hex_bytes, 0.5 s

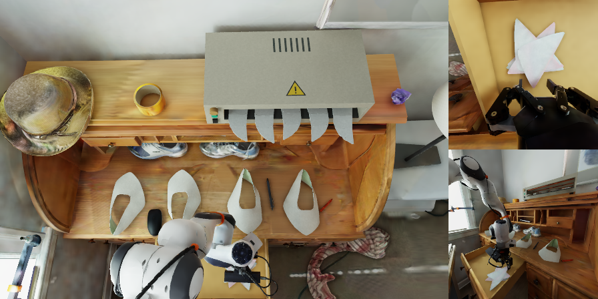R 34 1390 28, 0 100 1, -100 0 6, 67. Camera 1435, -2 94 34, 100 2 0

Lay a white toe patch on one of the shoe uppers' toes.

8028048088008008003D7
